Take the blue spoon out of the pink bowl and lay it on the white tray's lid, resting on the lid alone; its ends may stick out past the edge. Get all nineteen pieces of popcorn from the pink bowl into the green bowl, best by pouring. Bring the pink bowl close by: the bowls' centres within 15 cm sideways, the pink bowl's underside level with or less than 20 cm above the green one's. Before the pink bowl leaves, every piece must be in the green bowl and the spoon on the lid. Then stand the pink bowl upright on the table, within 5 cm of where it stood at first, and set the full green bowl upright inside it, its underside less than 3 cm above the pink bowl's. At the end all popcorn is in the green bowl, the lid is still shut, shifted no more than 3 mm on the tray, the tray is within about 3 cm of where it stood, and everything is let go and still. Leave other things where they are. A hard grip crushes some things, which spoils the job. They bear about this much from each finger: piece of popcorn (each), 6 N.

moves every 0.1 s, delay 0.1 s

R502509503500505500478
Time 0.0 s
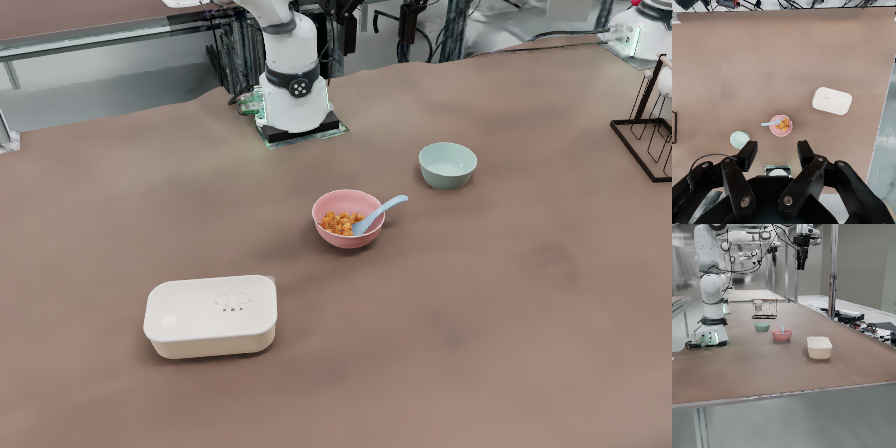C542 R513594440497600509406500465064e479530547

R504519507499511500478
R507538514499521501480
R511554521498530501487
R514567530497537501494
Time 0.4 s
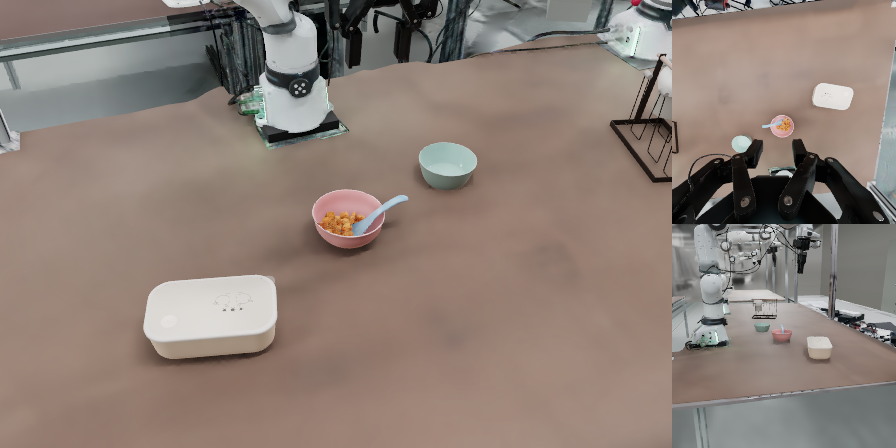C542 R514600440497599510403499477045e479530547

R516575537496542500500
R516578541495545500500
R515579543495547500500
R513578543495547500500
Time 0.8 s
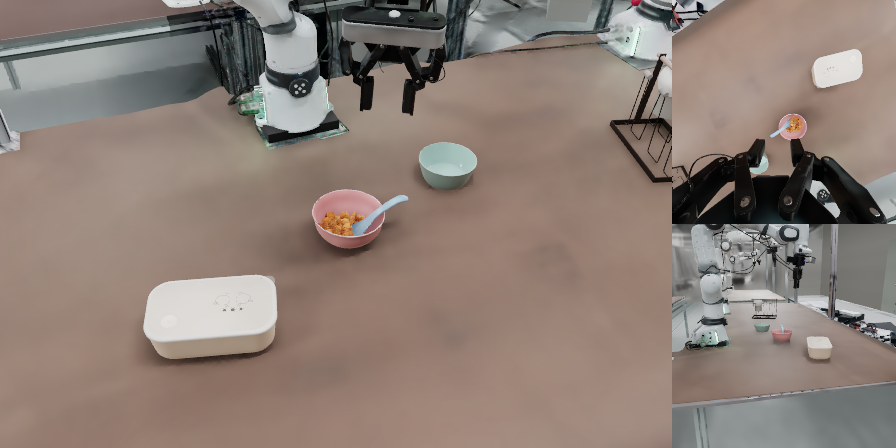C542 R519622447498600508402497518042e478529552

R513577542495548500500
R512577541495548500500
R512576540495548500500
R511573538496546500500
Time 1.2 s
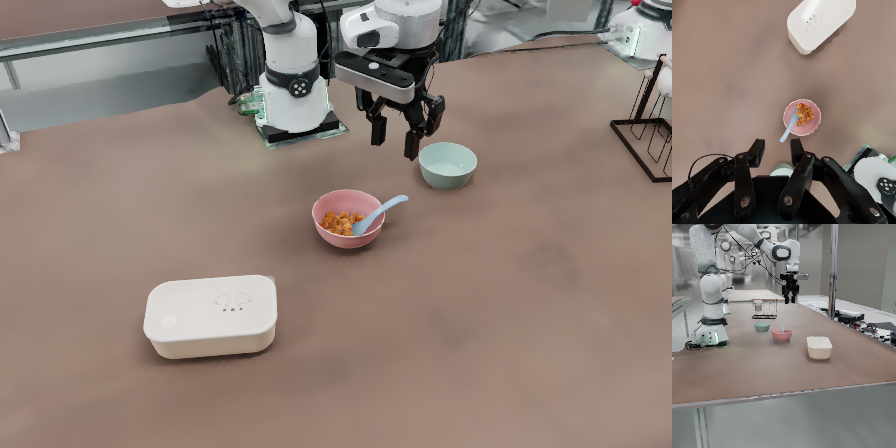C542 R524647457499600505421497561042e479529555

R511570534496545500500
R509558527497537500500
R506547520498531500500
R502528511498520500500
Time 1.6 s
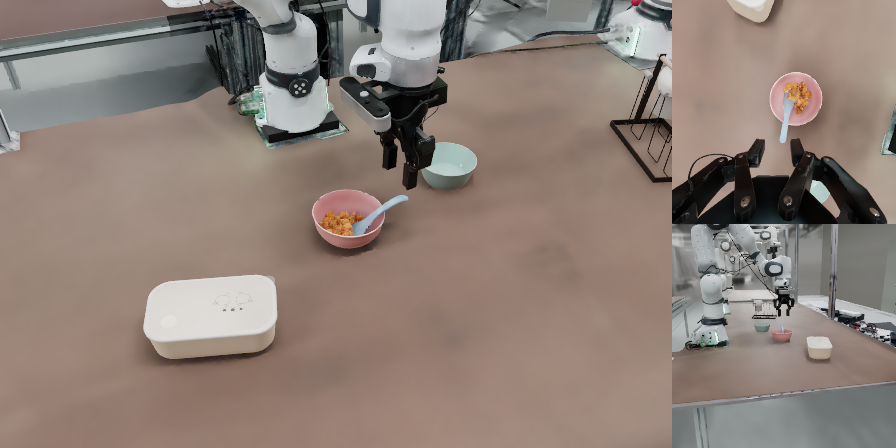C542 R527667467500600502453498588042e481529553

R499513503498511500500
R498503499498506500500
R497499498498503500500
R497498499
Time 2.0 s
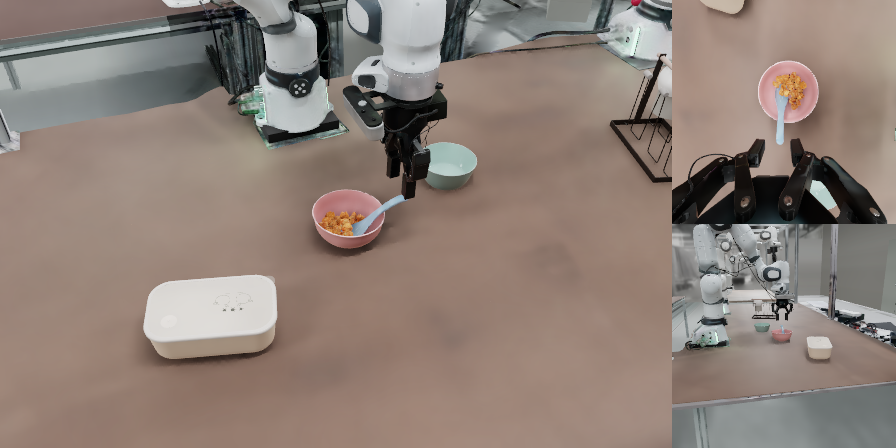C542 R528673469500600501464499593042e483530550

R497499500
R497499500
R497499501
R498498501
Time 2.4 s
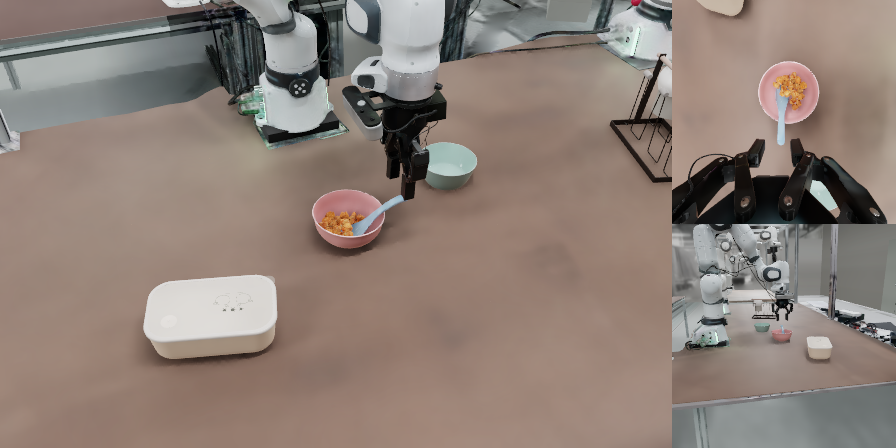C542 R528673469501600500465500594042e483530550

R499498501
R499498501
R499498501
hold
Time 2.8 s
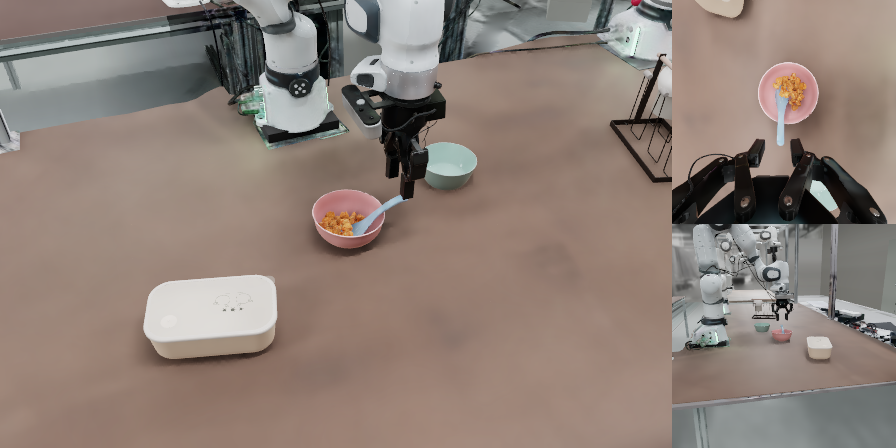C542 R528673469500600500465500594042e483529551

hold
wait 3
R500506500
R500511501501501500500
R500520501501502500500
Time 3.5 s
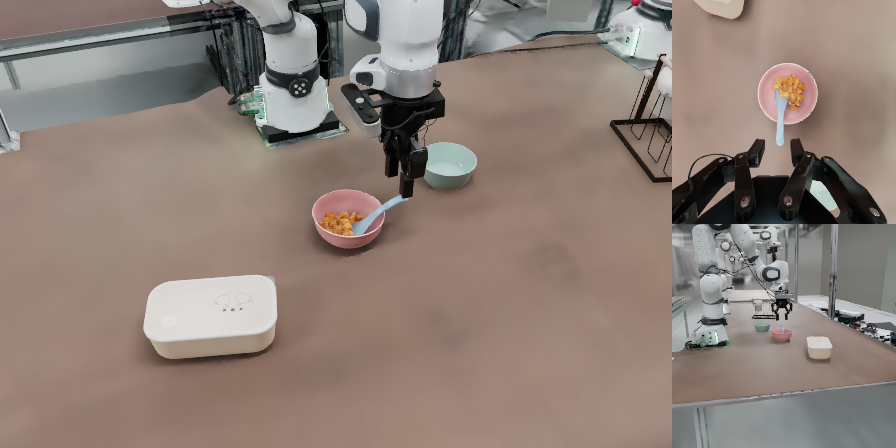C542 R527672469500600500465500594042e482529551

R500528501
R501531500
R501531499
R502524497
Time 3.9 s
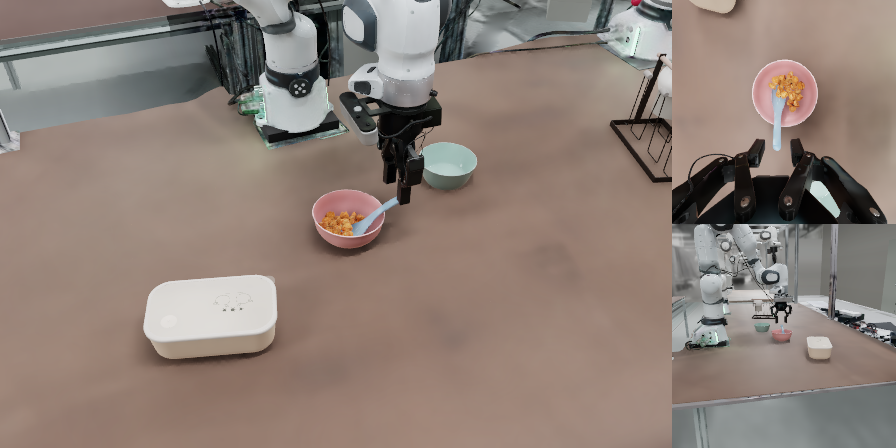C542 R527678471500600500466500594042e483530548

R502517497
R502511496500501500493
R502506496500501500493
R502505496500501500486
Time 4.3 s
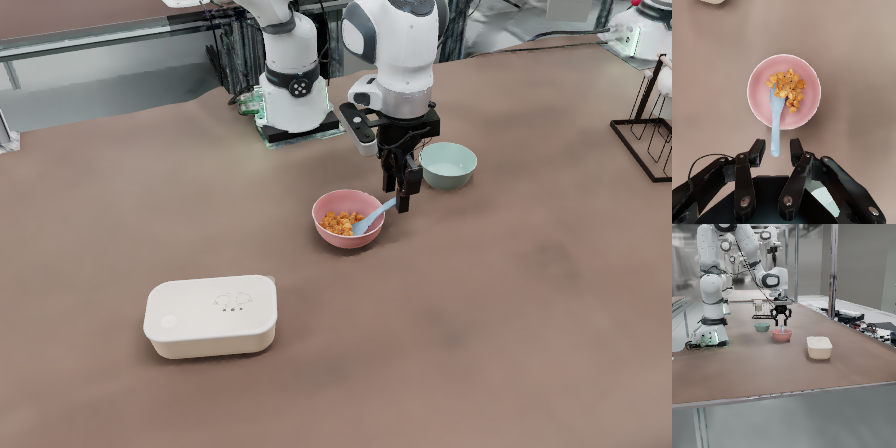C542 R527682471500600500466500594037e485531544

R502505497501501500492
R502504497501501500486
R502504497501500500493
R502503496500500500474
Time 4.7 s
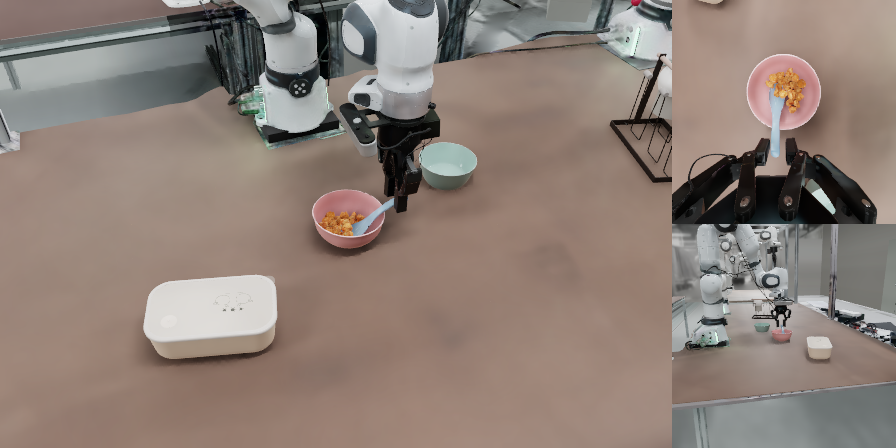C542 R527683471500600500467500594023e485531544

R502502496500500500480
R501501497500500500481
R501500498500500500484
R500498499501500499484
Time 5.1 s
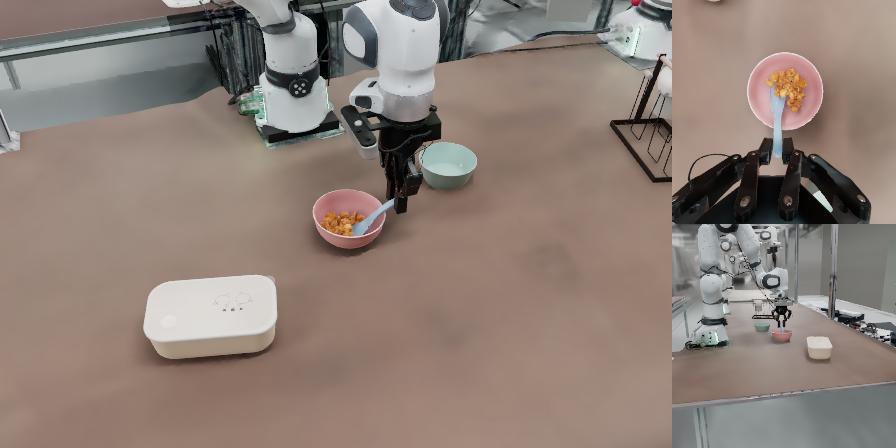C542 R527683470500600500467500594016e485531542

R499497499501500498484
R498490500503500494490
R498483501504500489490
R495473501506499483490
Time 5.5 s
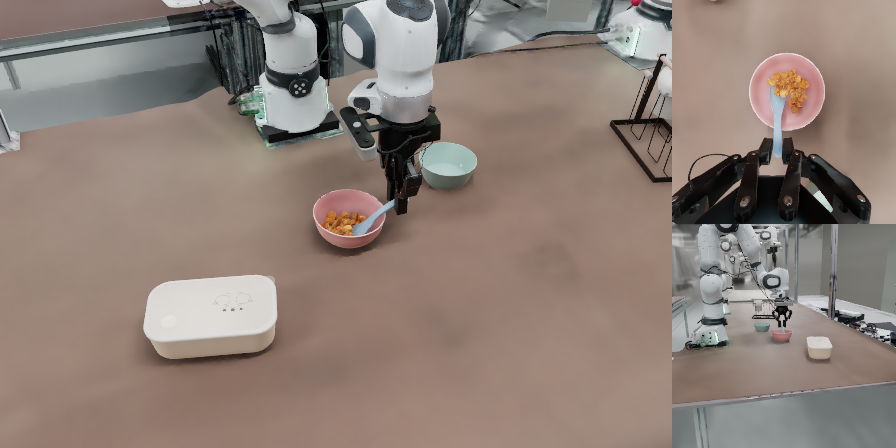C542 R528683469503600501468500595016e485531543

R492464502508498478490
R489459503509497474490
R489456504510497471490
R489458503510497469490
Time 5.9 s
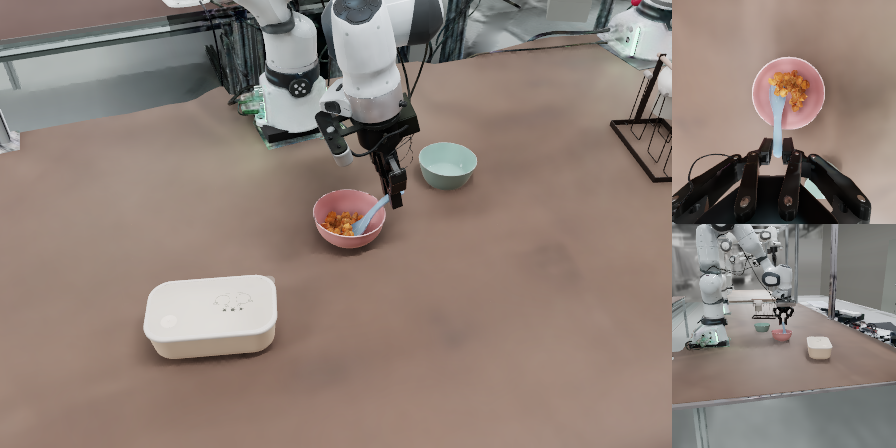C542 R524676467523597508469499595016e482530545

R490461503509497468490
R490466501509498469490
R491470499508498469490
R495476498507498474490
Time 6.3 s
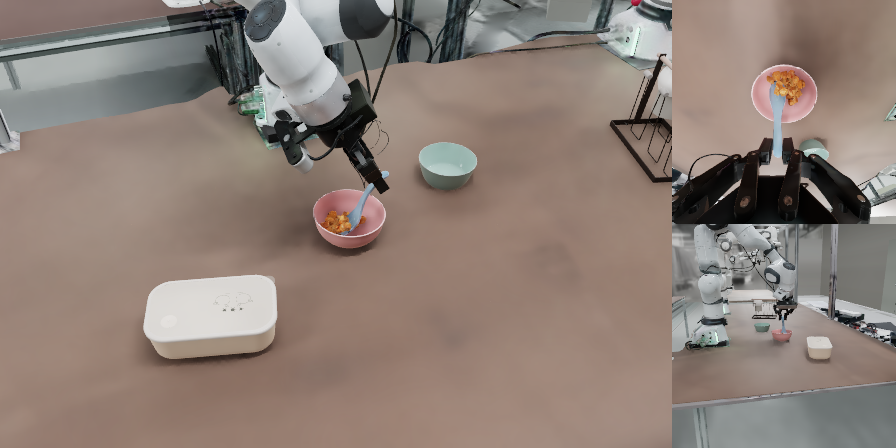C542 R518667467549585518469498595016e477530546

R498482496506498478490
R504488497504498485490
R509491498502498490490
R511492500500498493490
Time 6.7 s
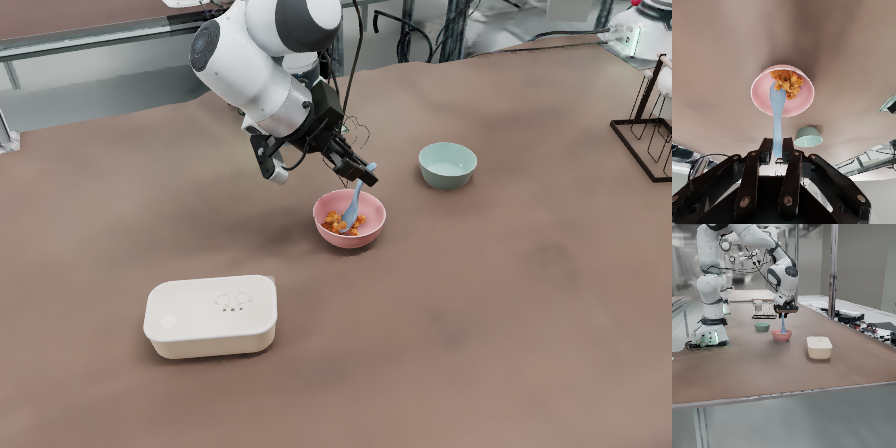C542 R514663466563574522469498595016e475531541

R512491501500498494490
R511490502500499494490
R510490502500499495490
R508492501499499496490
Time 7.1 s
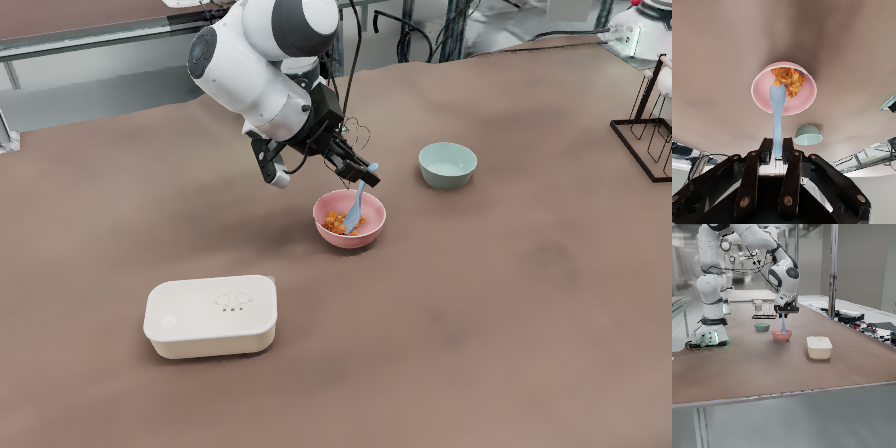C542 R515663466565572524468498595016e475532539

R504495501
R502497501
R501498501
hold
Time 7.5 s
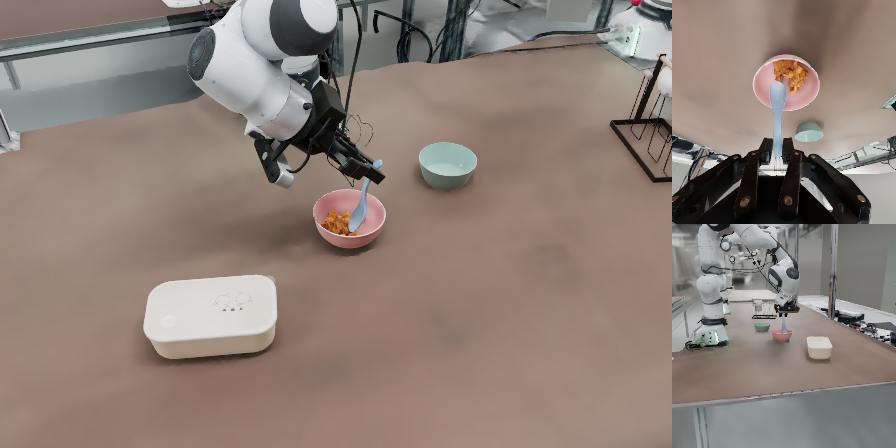C542 R517662466567571524467500594016e475532539

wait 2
R499492500499501504490
R498484499497501508490
R488480490495502518490
R479479482493503526490
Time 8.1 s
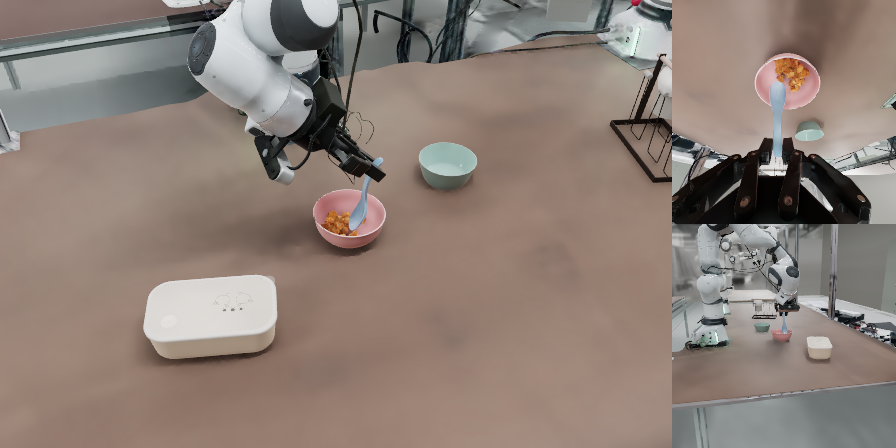C542 R517659465565572523467500594016e474531542

R465489465492505534490
R455500452491506537490
R447512441490507539490
R443521435490508539490
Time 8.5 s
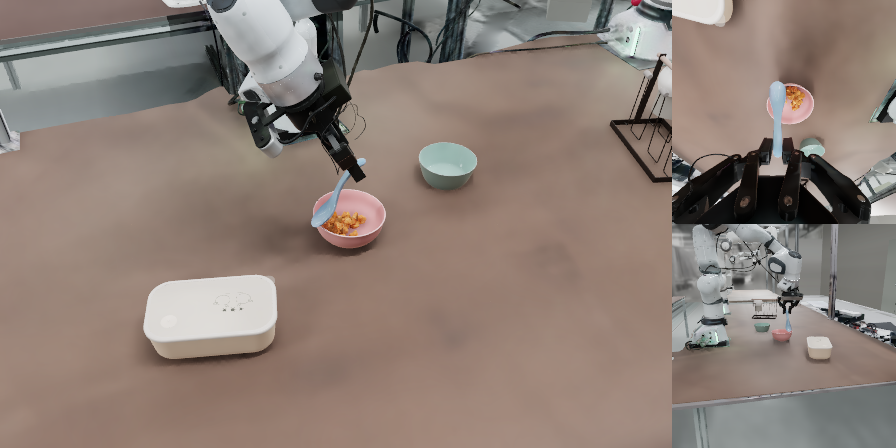C542 R506655457540590515470497595016e475530548

R442526431491508539490
R443529428491508538490
R444529425491507538490
R446530423491507538490
